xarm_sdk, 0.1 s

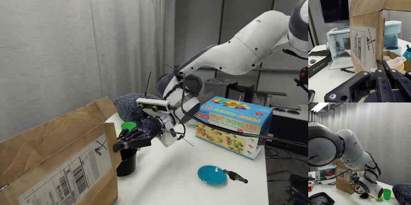R 676 173 183, 14 99 0, 98 -14 -10, 4. Camera 372 448 452, 51 -80 -32, -84 -54 -1
arm.set_servo_cartesian([676.4, 172.6, 182.6, -91.6, -84.0, -6.7])
arm.set_gripper_position(43)

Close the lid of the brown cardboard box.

arm.set_servo_cartesian([691.6, 177.0, 178.7, -110.7, -64.1, 8.5])
arm.set_gripper_position(3)
